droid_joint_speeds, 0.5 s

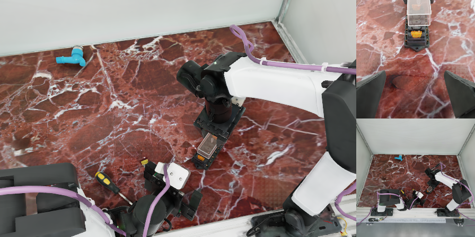R joints 32 92 63 -58 15 77, 238 -165 80, 17 -19 -97, 71 70 -2, 36. L joints -82 112 26 69 -35 -9, 151 -67 41, 69 -69 -23, -71 -70 -1, 89. Camera -118 -3 724, 55 -11 -83, -19 -98 0

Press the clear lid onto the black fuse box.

[0.04, 0.03, -0.06, 0.09, 0.00, 0.05, 1.00, 0.00, 0.00, 0.00, 0.00, 0.00, 0.00, 0.01]
